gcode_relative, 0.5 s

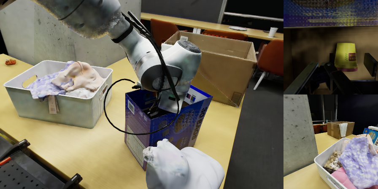R 675 -225 75, 9 18 -98, 90 -43 0, 55. Camera 167 -445 558, 72 44 -53, 55 -83 5

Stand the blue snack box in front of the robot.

G91 G1 X0.9 Y-0.6 Z115.7 A0.0 B0.0 C0.0 S55.2
